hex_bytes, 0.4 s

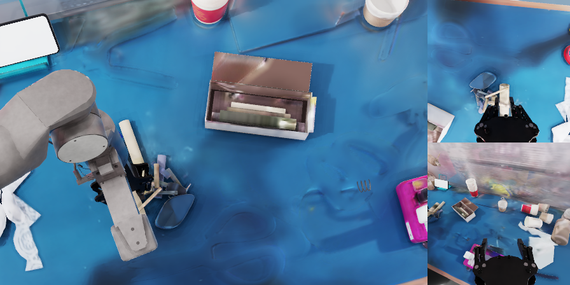R 447 711 185, -45 57 69, 84 1 54, 70. L -129 923 139, 9 97 -22, -92 0 -39, 24. Camera 973, 0 97 24, 100 0 0

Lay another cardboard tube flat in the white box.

80080080080080080000080280B8017F580C805AD6
